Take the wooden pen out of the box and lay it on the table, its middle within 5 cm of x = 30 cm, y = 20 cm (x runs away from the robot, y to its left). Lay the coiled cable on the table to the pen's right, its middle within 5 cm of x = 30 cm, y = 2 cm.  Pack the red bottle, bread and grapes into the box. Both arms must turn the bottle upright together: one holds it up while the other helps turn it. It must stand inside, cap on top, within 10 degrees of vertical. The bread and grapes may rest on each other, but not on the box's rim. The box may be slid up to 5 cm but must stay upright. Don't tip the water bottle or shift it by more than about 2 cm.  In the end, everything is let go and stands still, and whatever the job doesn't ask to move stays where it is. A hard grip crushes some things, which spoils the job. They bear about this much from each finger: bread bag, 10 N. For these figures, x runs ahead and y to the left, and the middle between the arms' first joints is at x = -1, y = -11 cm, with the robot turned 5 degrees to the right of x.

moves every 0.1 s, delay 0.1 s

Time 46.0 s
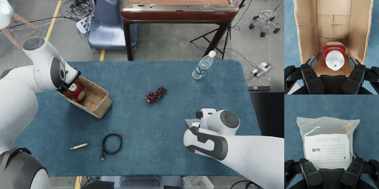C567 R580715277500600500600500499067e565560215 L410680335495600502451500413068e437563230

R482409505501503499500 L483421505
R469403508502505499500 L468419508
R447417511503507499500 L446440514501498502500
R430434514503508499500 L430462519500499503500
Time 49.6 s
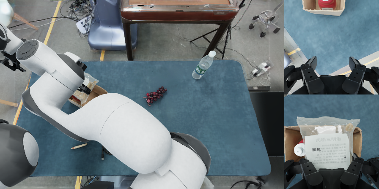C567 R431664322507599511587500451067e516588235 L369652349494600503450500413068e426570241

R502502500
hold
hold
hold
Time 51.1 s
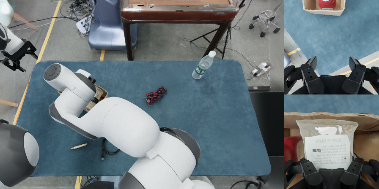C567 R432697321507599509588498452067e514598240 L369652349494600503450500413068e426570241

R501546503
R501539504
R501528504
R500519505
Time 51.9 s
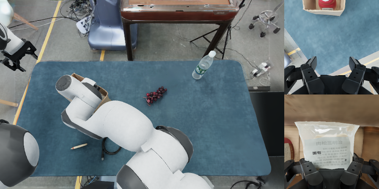C567 R432713321507599510588499452067e512605242 L369652349494600503450500413068e426570241

R500506504501500501513
R500505503501500501513
R500504503500500501511
hold
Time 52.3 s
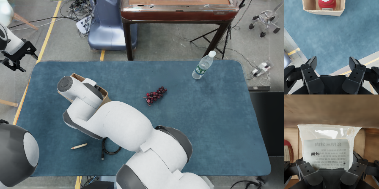C567 R433715322507599511588499452079e511606243 L369652349494600503450500413068e426570241

R497495499
R497494498
R498494498
R498496497
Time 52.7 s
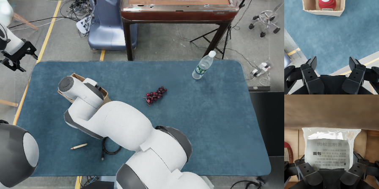C567 R433716323506599512588500452080e511607243 L369652349494600503450500413068e426570240

R499497496
R500497496
R501498497
R502498498
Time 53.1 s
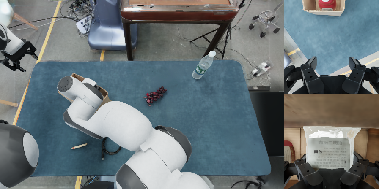C567 R432715322506599512588501452080e511607243 L369652349494600503450500413068e426570240

R503498498
R503498498
R502498499
R502499499
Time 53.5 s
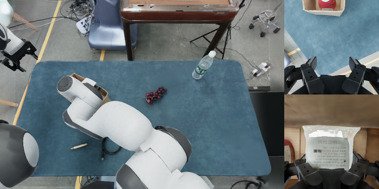C567 R432715322506599511588500452080e511607243 L369652349494600503450500413068e426570240

hold
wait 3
R500501498
R500501498
hold
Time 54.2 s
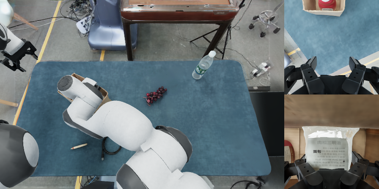C567 R432715322506599511588500452080e511606243 L369652349494600503450500413068e426570240

hold
hold
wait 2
R500487501
R500474501
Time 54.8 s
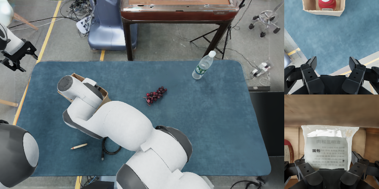C567 R432715322506599510588500452080e512606243 L370652349494600503450500413068e426570240

R500453500
R502437499
R502427498
R503424497
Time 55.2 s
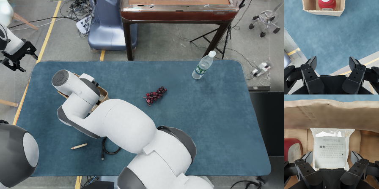C567 R431702323505599511588501452080e513600241 L370652349494600503450500413068e426570240

R504425497
R504428497
R511432499500502499505
R517435501500504500505
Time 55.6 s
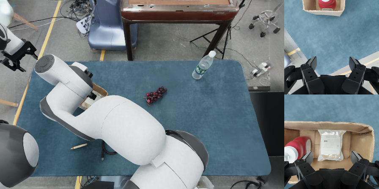C567 R432678322506599511588500452081e516590237 L370652349494600503450500413068e426570240

R537454505499511501500
R556472507499517501500
R576492508498523501500
R588504508498527501500
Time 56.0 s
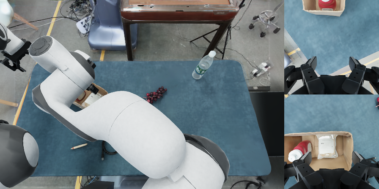C567 R442662323505599509583501444085e522581233 L370652349494600503450500413068e426570240

R592511508499529502500
R591514507500530503500
R589518505501531503500
R586521503501531502500
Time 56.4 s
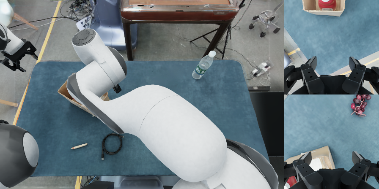C567 R469665327505600504565500424085e534573230 L370652349494600503450500413068e426570240

R583527503501531502500
R579531504501530503500
R576537505501530503500
R574540507501530503500
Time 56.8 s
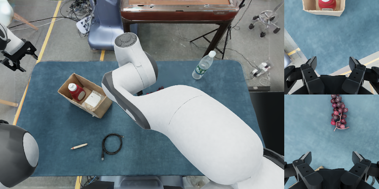C567 R496674329504600501540499409085e542568228 L370652349494600503450500413068e426570240

R564538507501527502500
R555534508501524502500
R537525508501519502500
R523519509502514501500
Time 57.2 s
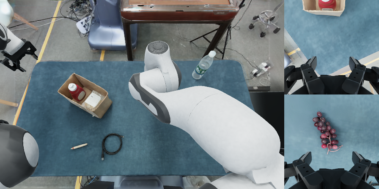C567 R518685329501600498516498401085e547568228 L370652349494600503450500413068e426570240

R509512510502509501500
R500508510502506500500
R496505510502504500500
R496505510503503500500
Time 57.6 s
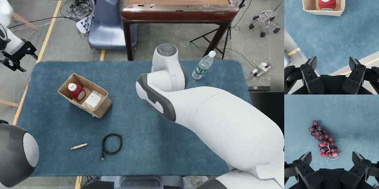C567 R523688329501600498509498400085e549568229 L369652349494600503450500413068e426570240

R496505510503503500500
R496505510502503500500
R497504508
R498504506
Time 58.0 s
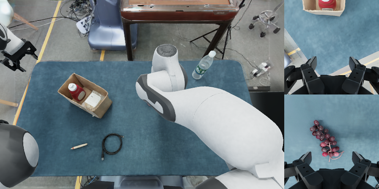C567 R523688330500600499507499400085e549568229 L369652349494600503450500413068e426570240

R499502506
R500500505
R500499504
R501499502
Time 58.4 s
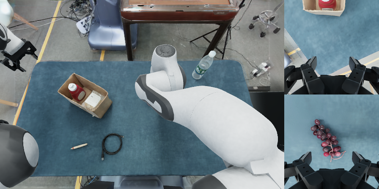C567 R522689332500600500506500400085e548569230 L369652349494600503450500413068e426570240

hold
hold
hold
hold
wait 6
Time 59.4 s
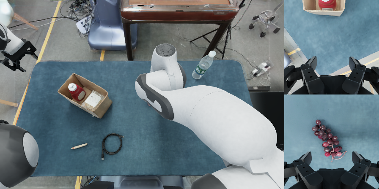C567 R522689332500600500506500400085e548569231 L369652349494600503450500413068e426570240

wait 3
R500510500
R499521500
R499537500501498500500
R498550502
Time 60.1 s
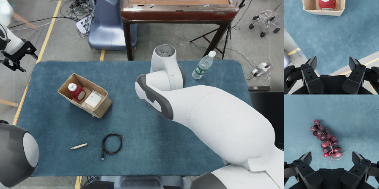C567 R522691331500600499506499400085e548570232 L369652349494600503450500413068e426570240

R499554503502498500500
R500554504502498500500
R500545505502498499500
R500536506502498499500
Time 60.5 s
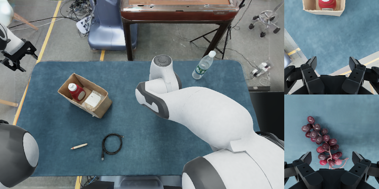C567 R521706330500600498507498400085e547576238 L369652349494600503450500413068e426570240

R500524508503498500500
R499516509503498500500
R500508509503499500500
R500504509503499500500
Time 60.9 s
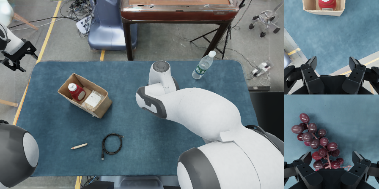C567 R521714330500600497508497400085e547580241 L369652349494600503450500413068e426570240

R500501509503499500500
R500501508503499500500
R501501507503499500500
R501502507503499500500
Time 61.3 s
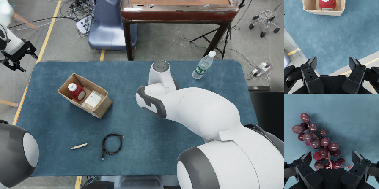C567 R521714330500600498508498400085e546580242 L369652349494600503450500413068e426570240

R501502505502499500460
R500502503501499500460
R500501502501499500460
R500500501501499500460
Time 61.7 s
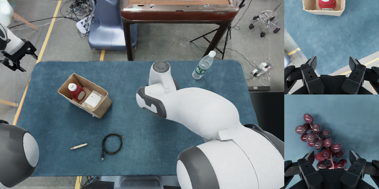C567 R521715332500600499509499400069e546581242 L369652349494600503450500413068e426570240

R500500500500500500460
R500501499500500500460
R500501499500500500460
R500501499500500500460
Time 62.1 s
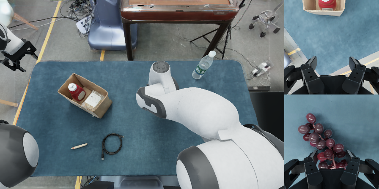C567 R521715332500600500509500400057e546581242 L369652349494600503450500413068e426570240

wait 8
R500488499
R500476499
R500450499500494500490
R500425498499488500490
R497405495499478500490
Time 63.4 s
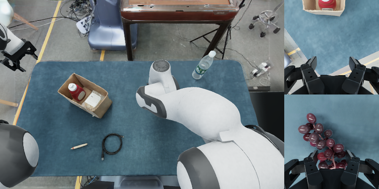C567 R521711333501600501512501401057e547579240 L369652349494600503450500413068e426570240

R493395493498471500490
R475402489498466501490
R459414486498464501490
R440435484498463501490
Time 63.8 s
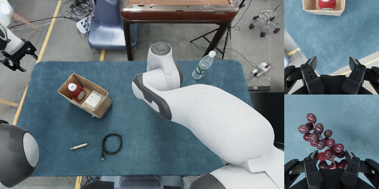C567 R517684334501600502541501409057e547569231 L369652349494600503450500413068e426570240

R428450483497464500490
R422463484497464499490
R421468486498465499490
R420474489498465499490
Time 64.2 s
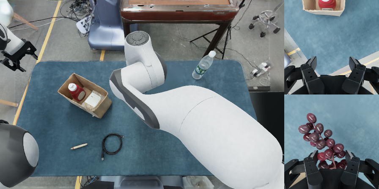C567 R495670329500600502572502430057e544566226 L369652349494600503450500413068e426570240

R420478492498465499490
R421484495498466499490
R421488497498467499490
R427492498498470499490
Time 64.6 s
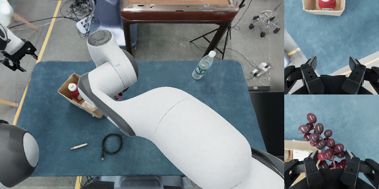C567 R469664324500600502592501461057e537570228 L369652349494600503450500413068e426570240

R432494499498472499490
R441494501498476499490
R447494502498479499490
R455499503498482500490
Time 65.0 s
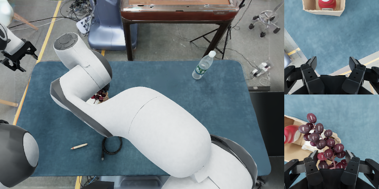C567 R448665321500600502599500489057e528577233 L369652349494600503450500413068e426570240

R460504503498484500490
R471515504498488500490
R480524505498491500490
R490530505498495500490
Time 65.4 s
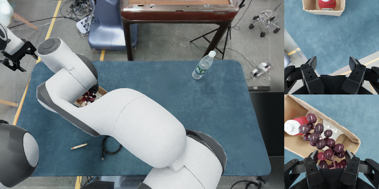C567 R436669320500600502600500505057e522585237 L369652349494600503450500413068e426570240

R495533506
R497533507
R498532507
R500532507
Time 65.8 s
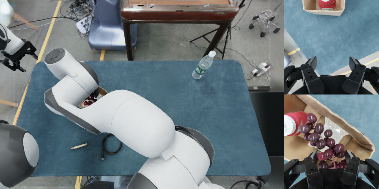C567 R434683319501600499600500508057e519592240 L369652349494600503450500413068e426570240

R500531506
R501527505
R500523504
R500514504
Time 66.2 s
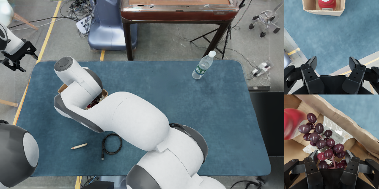C567 R434695320500600499600500508057e518597242 L369652349494600503450500413068e426570240

R500507504
R500499504
R501496504
R501496504
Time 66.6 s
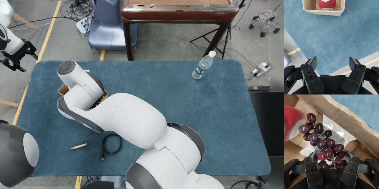C567 R434700320500600499600500509057e517599243 L369652349494600503450500413068e426570240

R501496504
R501496504501501500515
R501495504501501500515
R502496503501501500515
R501496503501501500510
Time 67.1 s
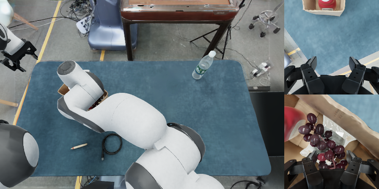C567 R434700320500600500600500509066e517599243 L369652349494600503450500413068e426570240

R501495502
R500496501
R500496500
R500496500
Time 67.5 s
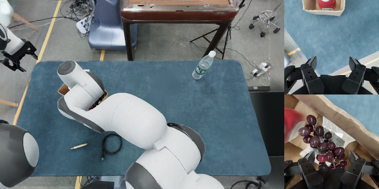C567 R434700321500600500600500509072e518599243 L369652349494600503450500413068e426570240

R500496500
R501497499
R501498499
R501499498
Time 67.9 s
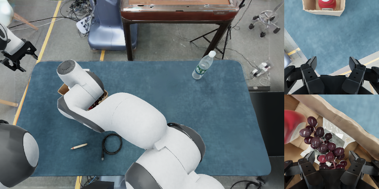C567 R434699321500600501600500508072e518599243 L369652349494600503450500413068e426570240

R501500498
R501500498
R501500498
R501500498
R501500498
R501500498
R501500498
R501500498
R501500498
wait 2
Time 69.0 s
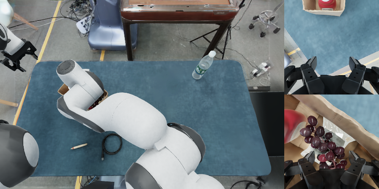C567 R434699321500600501600500508072e518599243 L369652349494600503450500413068e426570240

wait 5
R500490500
R500479500
R500457500
R500439501
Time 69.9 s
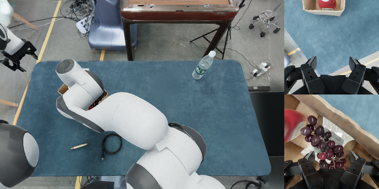C567 R435696321500600501600500508072e518597242 L369652349494600503450500413068e426570240

R499426501
R498420500
R497429499
R496440499
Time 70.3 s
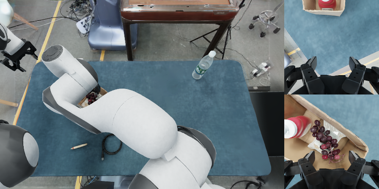C567 R436674321502600502600498508072e520589239 L369652349494600503450500413068e426570240

R495460500497499502500
R494475500497499502500
R492490501497498503500
R491499501497498503500
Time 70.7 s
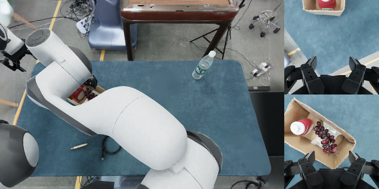C567 R437660321503600503600497506072e521585236 L369652349494600503450500413068e426570240

R491502500497497503500
R491502500497497503500
R491502501497497503500
R490502501497498503500
R492502502498498502500
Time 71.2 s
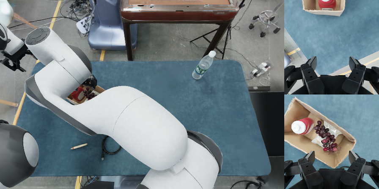C567 R436659320502600502600498507072e521585236 L369652349494600503450500413068e426570240

R493503503
R495503503
R497502502
hold
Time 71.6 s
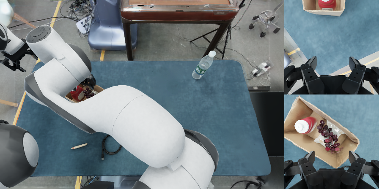C567 R434660321500600500600500509072e520587237 L369652349494600503450500413068e426570240

hold
R502498500
R502498500
R502499499
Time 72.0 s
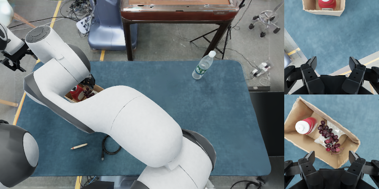C567 R434660321500600500600500508072e519588237 L369652349494600503450500413068e426570240

R502499499
R502499499
R502499499
R502499499
R501499499
R501499499
R501499499
R501499499
R501499499
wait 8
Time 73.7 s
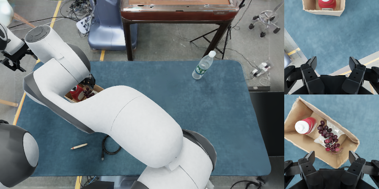C567 R434660321501600500600499508072e519588237 L369652349494600503450500413068e426570240

hold
hold
hold
hold
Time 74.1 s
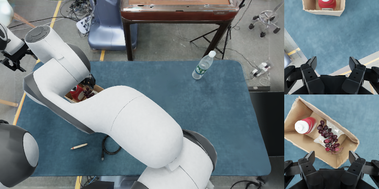C567 R434660321501600500600499509072e519588237 L369652349494600503450500413068e426570240

hold
hold
hold
